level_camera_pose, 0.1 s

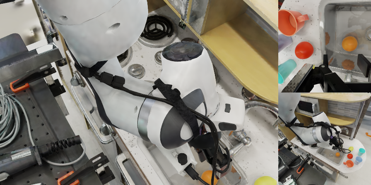R 165 756 256, 27 93 -26, -47 36 80, 55. Camera 825, 0 86 51, 100 0 0
R541689314527593474453536580055

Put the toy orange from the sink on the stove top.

R545695315532591473454540579056
